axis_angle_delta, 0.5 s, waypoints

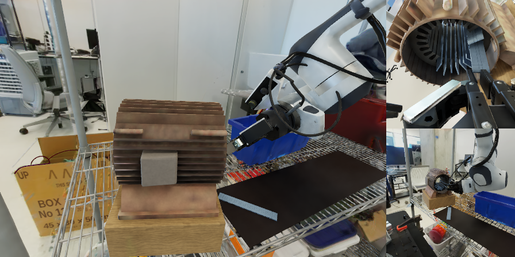R 591 240 154, -21 92 -33, 70 -10 -71, 15. Camera 267 423 365, 87 -27 -42, -26 -96 7

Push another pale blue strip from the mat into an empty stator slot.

position: 0.9 3.7 -0.2; rotation: -0.86 0.48 0.17 0.7; gripper: 1.5
